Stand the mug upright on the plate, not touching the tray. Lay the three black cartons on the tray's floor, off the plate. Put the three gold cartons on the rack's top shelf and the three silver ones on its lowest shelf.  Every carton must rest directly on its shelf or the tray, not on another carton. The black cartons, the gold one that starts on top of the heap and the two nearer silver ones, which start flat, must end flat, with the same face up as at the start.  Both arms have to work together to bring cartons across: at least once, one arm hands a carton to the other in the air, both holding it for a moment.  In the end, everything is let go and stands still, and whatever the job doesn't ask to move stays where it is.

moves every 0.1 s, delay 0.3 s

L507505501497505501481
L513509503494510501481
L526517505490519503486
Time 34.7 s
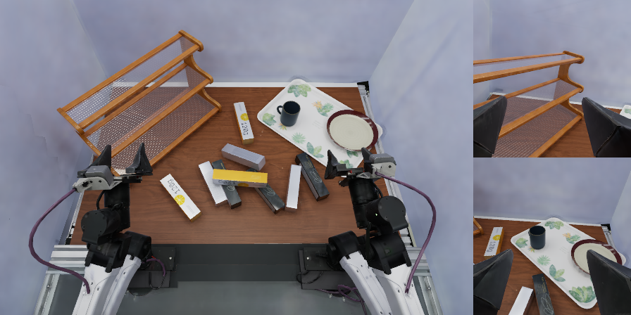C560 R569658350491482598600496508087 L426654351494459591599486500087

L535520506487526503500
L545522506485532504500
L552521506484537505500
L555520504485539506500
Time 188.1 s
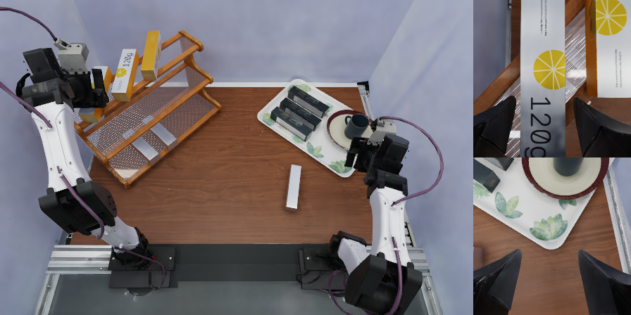C560 R596697369513557581599500484067 L394660396498563577600502500066

L508459476502502499500
L508448470502503498500
L509446467500504498500
L525454459500504497500
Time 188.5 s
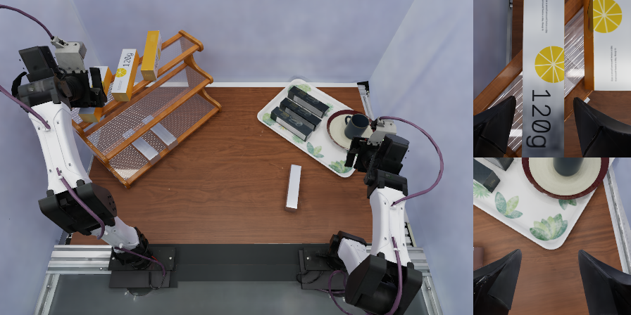C560 R596697369513557581599500484067 L394656393498564577600502501066

L542463451499505496500
L557486454500503498500
L562494460504500501500
L570503466508499502500
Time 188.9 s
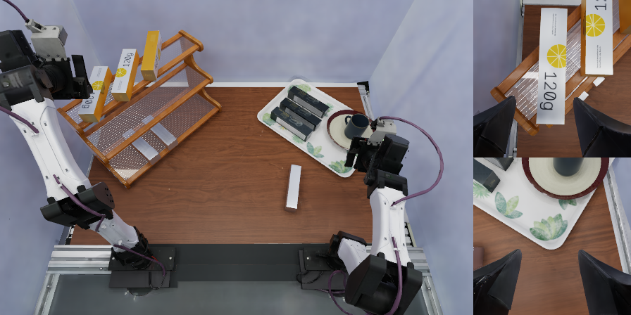C560 R596697369513557581599500484067 L393641386495561579600504504066

L567503475513497501500
L565506486515497499500
L563510492514496497500
L563513494513495495500
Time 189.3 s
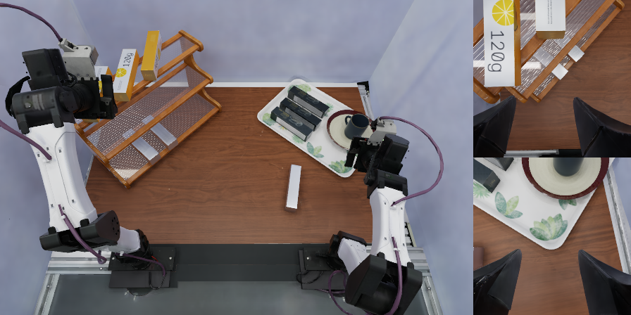C560 R596697369513557581599500484067 L414646373499566575600504498066

L564513493513495494500
L564514492513494494500
L564515491513494493500
L564516491512493493500
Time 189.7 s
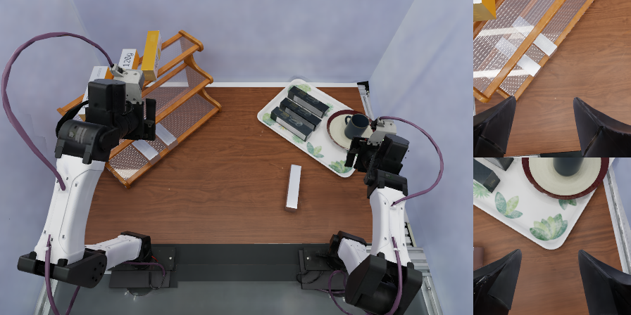C560 R596697369513557581599500484067 L438656367503563577599506491066

L564519491511493493500
L565520492510493492500
L567524492509494492500
L567524490508495492500
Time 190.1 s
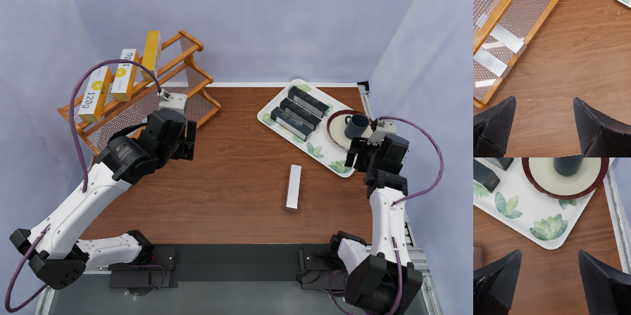C560 R596697369513557581599500484067 L461667361508560580599507485066

L569523489508496491500
L570523489508497491500
L571524488507498491500
L571525488507499491500
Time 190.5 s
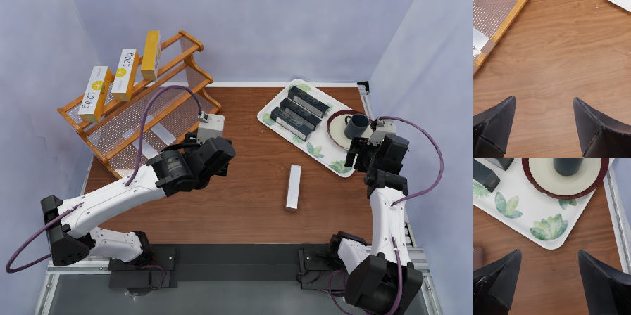C560 R596697369513557581599500484067 L482679356508557582598508484066

L573524488506500491500
L576520488507500489500
L579516488507500488500
L579516488507500488500
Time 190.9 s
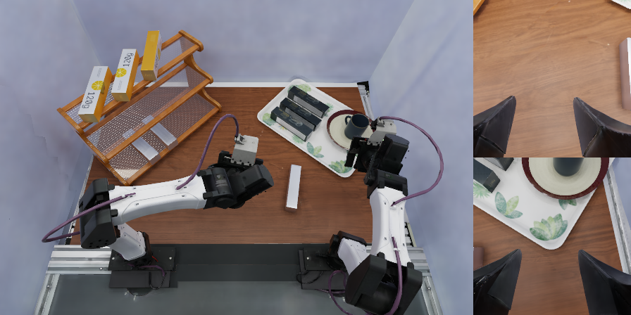C560 R596697369513557581599500484067 L500691352510556582598509482066

L578517488507500489500
L571516489506500490500
L564514490506499491500
L550510492505498492500
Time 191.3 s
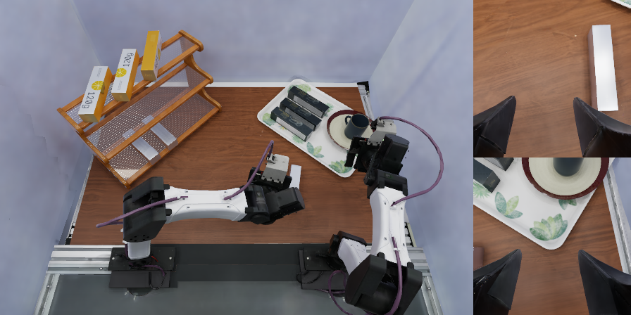C560 R596697369513557581599500484067 L524707347514553583597509479066

L540507494504498492500
L524502496504498493500
L515497498503498493500
L511490499503498494500
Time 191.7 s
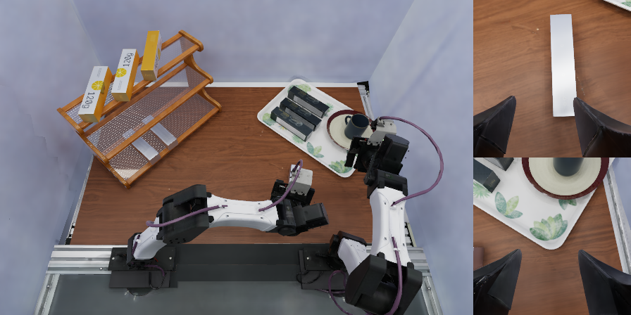C560 R596697369513557581599500484067 L542718343516551584597507477066

L509486498503499494500
L508487498503499495500
L507487498503499496500
L506487498503499496500
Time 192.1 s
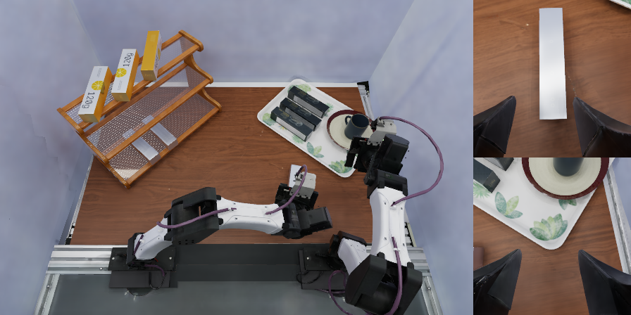C560 R596697369513557581599500484067 L544722343516551585597505478066

L506487498503499497500
L506487498503499496500
L506487498503499497500
L506487498503499497500
L506488498503499497500
L506488498503499497500
L506488498503499497500
L506488498503499497500
L506488498503499497500
L506488498503499497500
L504491498502500497500
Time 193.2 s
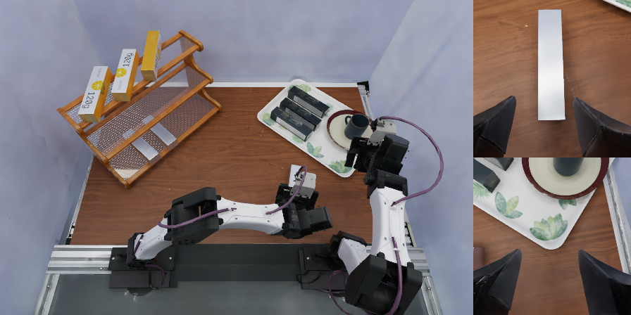C560 R596697369513557581599500484067 L545721343517550585598504479066

L501495499
L499498500
L499498500
L498499500
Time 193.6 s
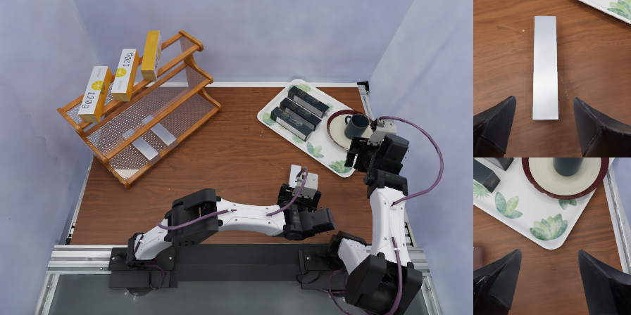C560 R596697369513557581599500484068 L547719343518548586598502479066

L498499500
L498499500
L498499500
L498499500
L498499500
L498507501
L499515502500499501500
L499525504
L500534505
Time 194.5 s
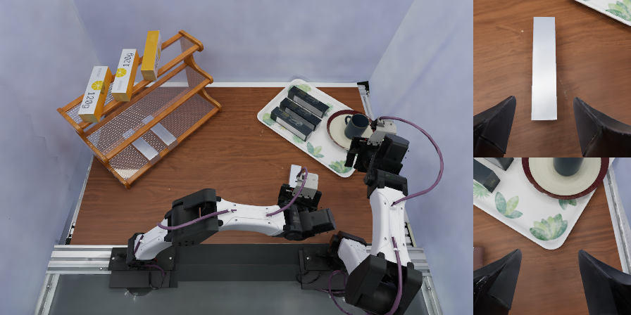C560 R596697369513557581599500484068 L547719343518547586598501479066

L500540504
L500540504
L501531505
L501524506
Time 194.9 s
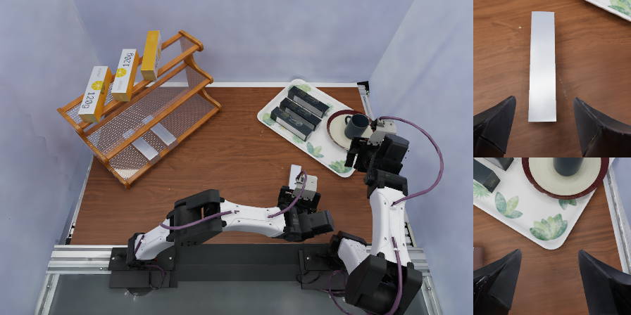C560 R596697369513557581599500484068 L547724343518547586598501479066

L500517506
L499514506
L497512506
L496511506499500503500
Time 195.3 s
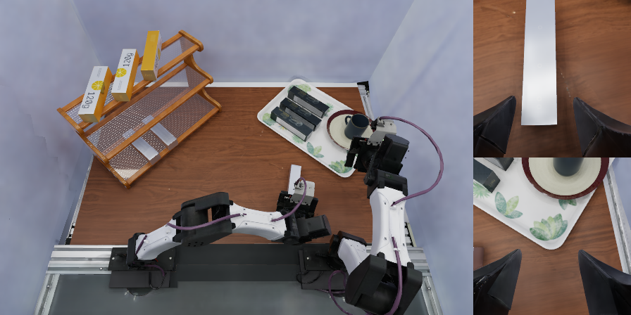C560 R596697369513557581599500484068 L548732343518547586598500479066

L495510505499500504500
L494510505499500504500
L494510505499500504500
L494510505499500504500
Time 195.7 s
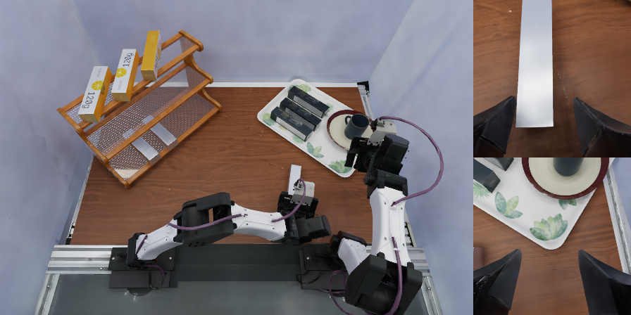C560 R596697369513557581599500484068 L549733343519546587598499479066

L494510505499500504500
L494510505499500504500
L495509504499500504500
L496507502499500503500
L499504500
L500501498
L500501498
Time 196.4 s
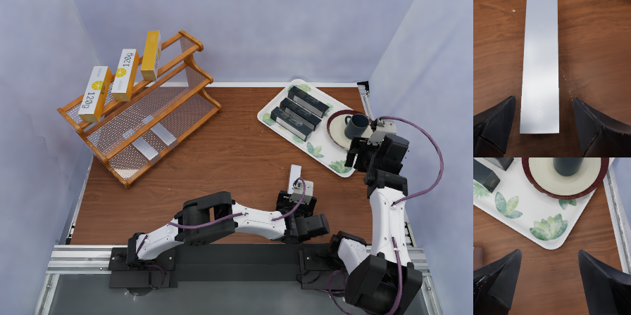C560 R596697369513557581599500484068 L548735344517547587598501480066

L500501498
hold
L500501498
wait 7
L501500499
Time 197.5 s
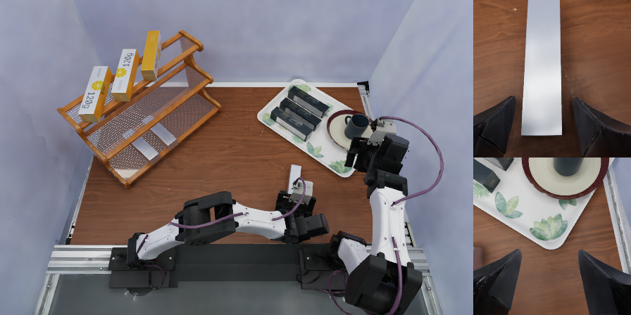C560 R596697369513557581599500484068 L547735345517547587598502480066

L502500499
L502499499500501500460
L501499499500501500460
L502499499500500499460
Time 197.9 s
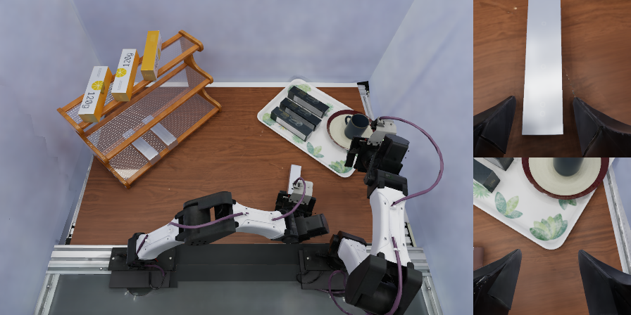C560 R596697369513557581599500484068 L547736344516547586598502480066

L502499499500500499467
L502499499500500499470
L502499499500500499470
L502499499500500499470
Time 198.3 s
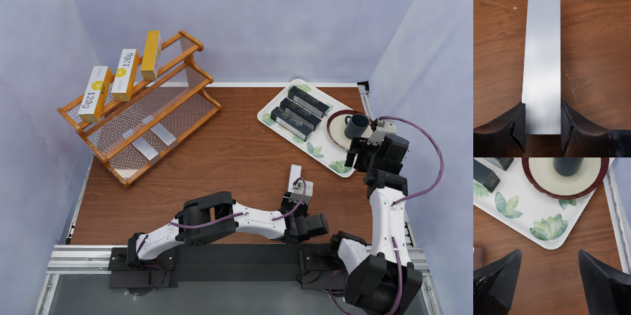C560 R596697369513557581599500484068 L547736344517548586598503480031

L502484501501500498490
L503468502502499497490
L503446502502499497490
L503425502503499496490
L491413513503493494490
L478406524504487491490
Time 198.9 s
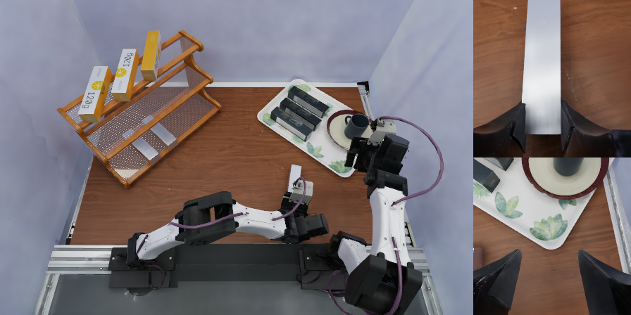C560 R596697369513557581599500484068 L547735344516548586598504480031

L455426538504481492490
L435452551504476495490
L425474558505474497490
L422487558505474498490
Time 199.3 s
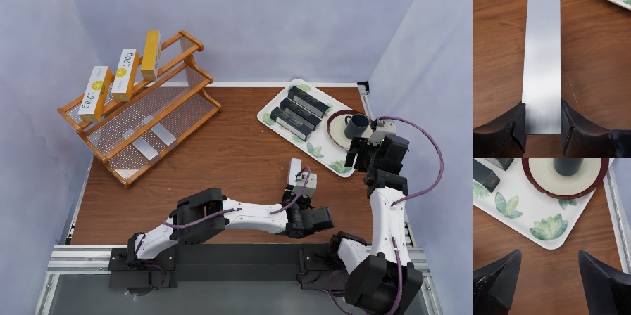C560 R596697369513557581599500484068 L544721346512549586598506483031

L428488556507475496490
L435482555509476493490
L439474556511477491490
L440471558512477490490
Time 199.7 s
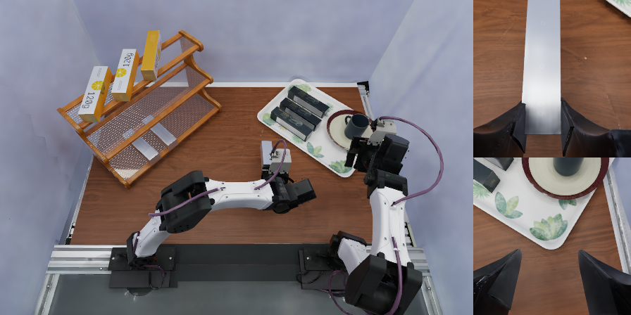C560 R596697369513557581599500484068 L523720362491551585600508505031

L439468558513477491490
L437467557513476493490
L436462554513477495490
L434457552512477496490
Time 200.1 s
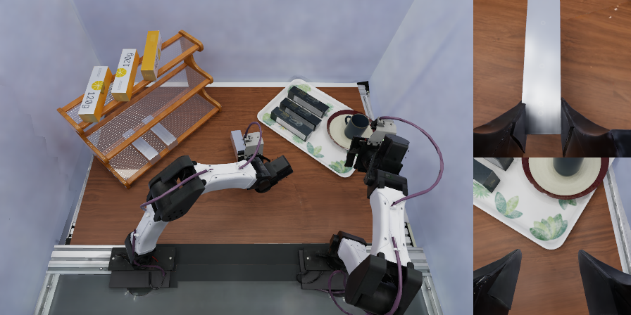C560 R596697369513557581599500484068 L503723377473552581596509527031

L432457550511478499490
L430458550510478501490
L435462550509479502490
L439468549508480503490
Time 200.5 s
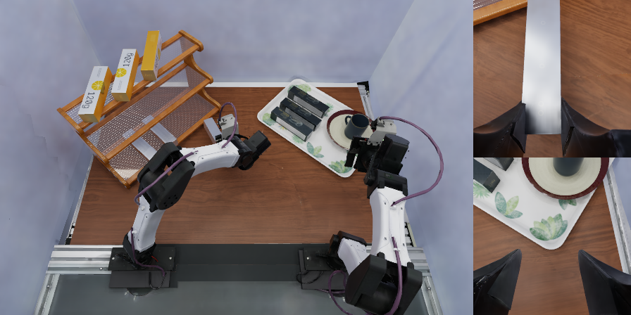C560 R596697369513557581599500484068 L483722392456552573588507547031

L447478544507483504490
L453489538505485505490
L463495534506489504490
L472493536508493502490
